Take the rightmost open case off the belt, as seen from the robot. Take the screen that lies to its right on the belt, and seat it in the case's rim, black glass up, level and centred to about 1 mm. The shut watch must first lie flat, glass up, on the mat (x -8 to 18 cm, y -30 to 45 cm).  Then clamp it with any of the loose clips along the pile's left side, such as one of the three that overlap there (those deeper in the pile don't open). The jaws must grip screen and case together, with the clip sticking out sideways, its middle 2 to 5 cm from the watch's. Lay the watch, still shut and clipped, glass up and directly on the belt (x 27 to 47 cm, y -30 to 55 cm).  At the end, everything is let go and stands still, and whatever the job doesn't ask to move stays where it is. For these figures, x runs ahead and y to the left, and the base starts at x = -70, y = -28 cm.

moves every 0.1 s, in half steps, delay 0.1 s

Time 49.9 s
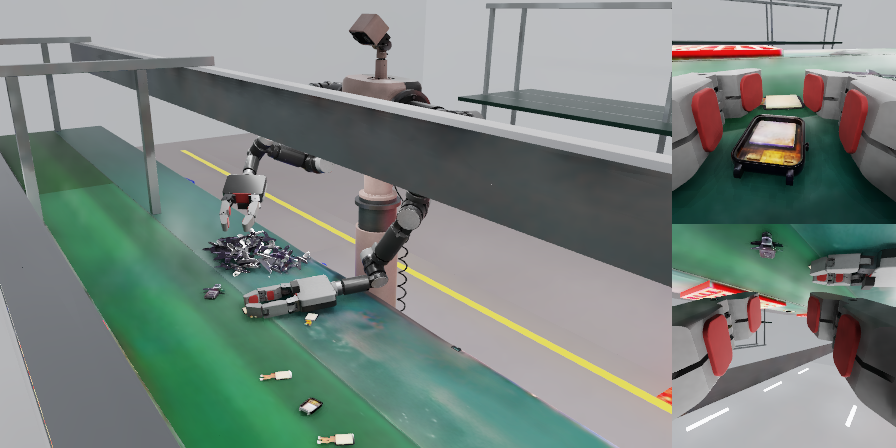C520 R417672715496537407600499495056e478646829 L436710645404508474474503597035e558645666 E500547

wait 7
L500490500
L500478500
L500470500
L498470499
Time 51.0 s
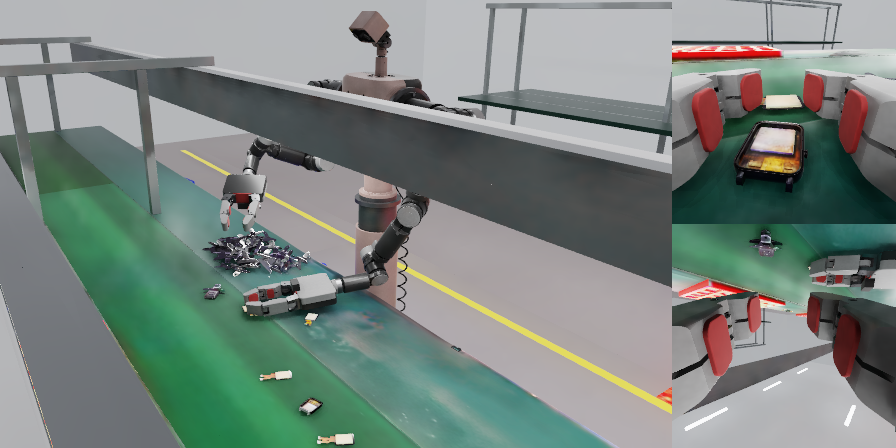C520 R417671714496536407600499495056e478644829 L436707645404509474474503597036e558643666 E500547

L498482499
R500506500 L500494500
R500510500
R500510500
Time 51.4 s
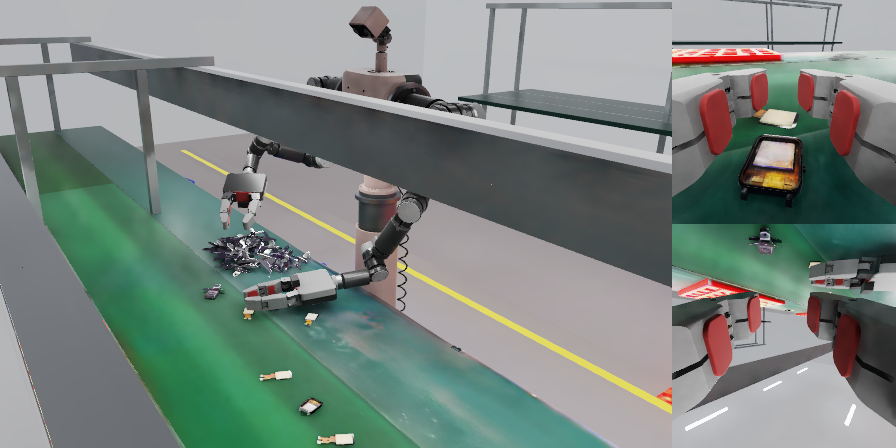C520 R417671714496537407600499495056e478642830 L436705645404509474474503597033e558640666 E500547

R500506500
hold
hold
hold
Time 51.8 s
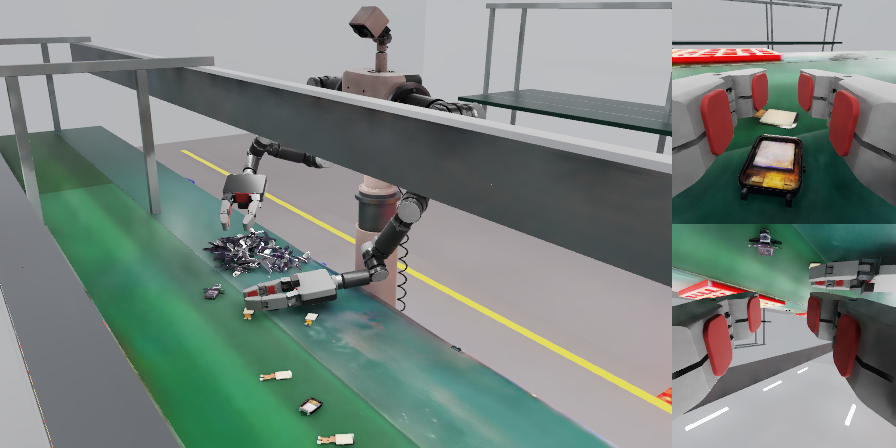C520 R417671714496536407600499495056e478642830 L436705645404509474474503597035e558640666 E500547

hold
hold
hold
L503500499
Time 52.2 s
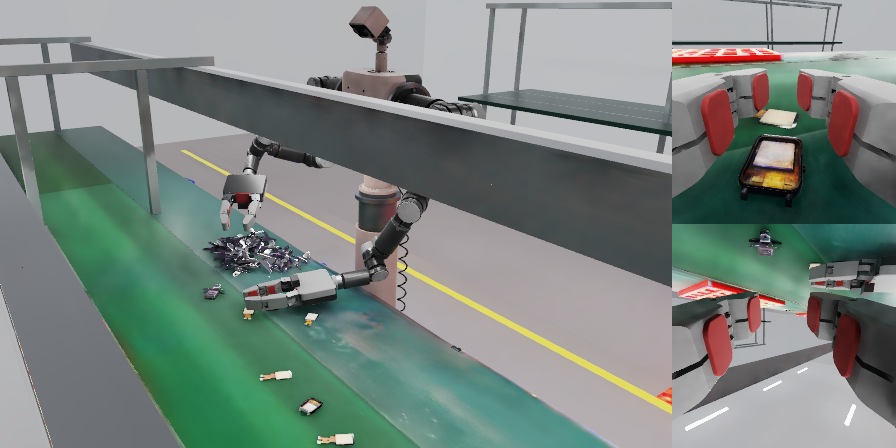C520 R417672714496536407600499495056e478642830 L436705645404509474474503597035e558640666 E500547

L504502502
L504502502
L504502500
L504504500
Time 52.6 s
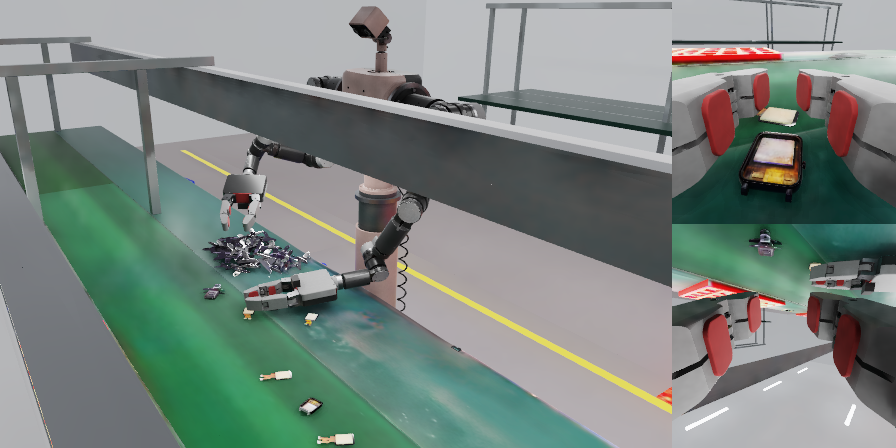C520 R417672714496536407600499495056e478642830 L437706645404509474474503597035e558640666 E500547

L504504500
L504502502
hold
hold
